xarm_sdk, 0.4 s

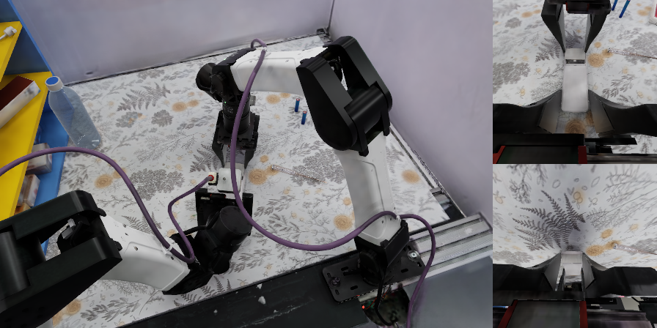R 330 -117 30, 4 0 -100, -42 -91 -1, 46. L 225 -69 23, 85 -38 -36, -40 -91 0, 54. Camera -137 3 702, 55 -17 -82, -31 -95 0
right.set_servo_cartesian([330.0, -116.7, 30.3, -179.2, -2.3, -25.0])
right.set_gripper_position(465)
left.set_servo_cartesian([225.1, -69.3, 23.0, -179.6, -69.0, -24.2])
left.set_gripper_position(552)

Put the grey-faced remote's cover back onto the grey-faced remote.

right.set_servo_cartesian([327.9, -117.5, 21.8, -179.8, -2.0, -25.0])
right.set_gripper_position(393)
left.set_servo_cartesian([224.8, -73.0, 23.2, -181.1, -68.9, -23.8])
left.set_gripper_position(401)
